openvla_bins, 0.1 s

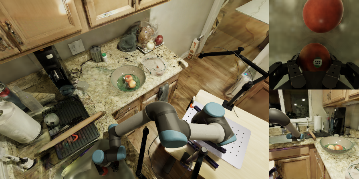R -149 555 1094, 23 56 80, -58 -58 58, 59. Camera 1017, 0 -59 -81

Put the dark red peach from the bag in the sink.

128 129 129 128 129 127 254
